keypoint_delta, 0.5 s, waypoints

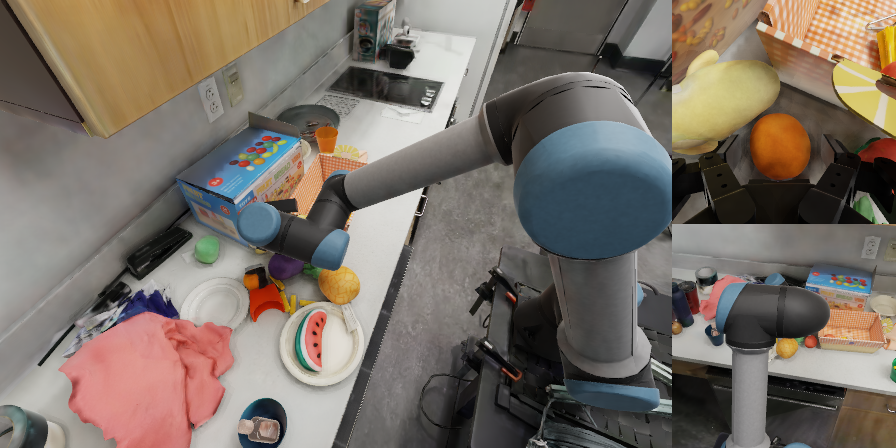R -114 653 512, 8 86 51, 99 -12 6, 71. Camera 685, 0 74 67, 100 0 0

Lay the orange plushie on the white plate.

R500502500551494503449506497
